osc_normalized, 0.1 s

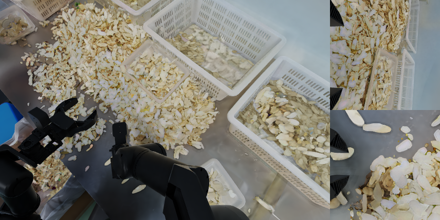R 362 10 40, 17 8 -98, 54 -84 2, 37. L 471 227 186, 95 -14 -29, -14 -99 2, 94. Camera 312 -155 815, 36 15 -92, 38 -93 0

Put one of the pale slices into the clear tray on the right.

[0.000, 0.000, 0.000, -0.004, 0.001, 0.003, 0.21, 0.000, 0.000, 0.000, 0.000, 0.000, 0.000, -1.00]
